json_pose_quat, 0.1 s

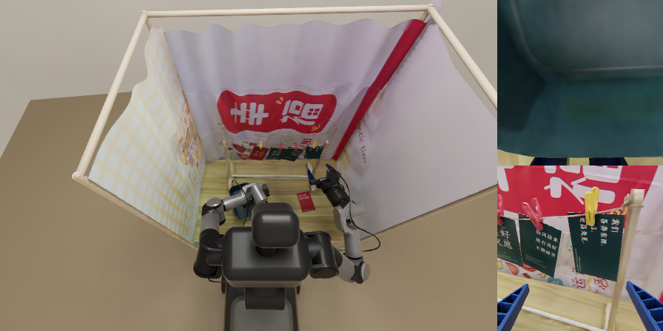R 438 -321 391, 93 25 -26, 26 -97 1, 102. L 351 -32 23, 4 -16 -99, 96 27 0, 15. Camera -108 45 1456, 47 1 -88, -1 -100 -2
{"right": {"position": [0.438, -0.321, 0.391], "rotation": [0.075, -0.785, -0.107, -0.605], "gripper": 0.102}, "left": {"position": [0.351, -0.032, 0.023], "rotation": [0.064, 0.601, 0.795, -0.050], "gripper": 0.015}}

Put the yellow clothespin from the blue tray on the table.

{"left": {"position": [0.352, -0.031, 0.023], "rotation": [0.064, 0.601, 0.795, -0.049], "gripper": 0.000}}
